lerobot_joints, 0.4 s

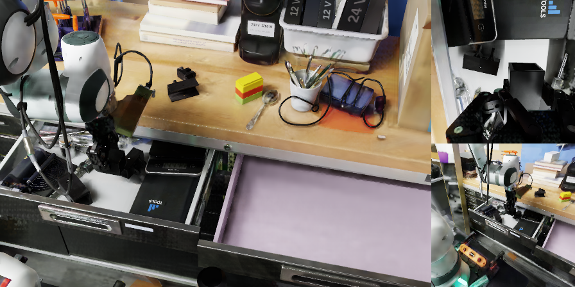R joints 0 13 5 -139 -4 154 -85, 493 45 312, 2 -2 -100, -100 -6 -2, 45. Camera -219 -437 1197, 67 21 -71, 30 -96 0
{"j1.pos": -0.4, "j2.pos": 12.7, "j3.pos": 5.3, "j4.pos": -139.4, "j5.pos": -4.4, "j6.pos": 154.0, "j7.pos": -85.1, "grip.pos": 54}

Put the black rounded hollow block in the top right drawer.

{"j1.pos": -11.9, "j2.pos": 8.0, "j3.pos": 0.9, "j4.pos": -140.4, "j5.pos": 0.7, "j6.pos": 149.1, "j7.pos": -105.4, "grip.pos": 7}
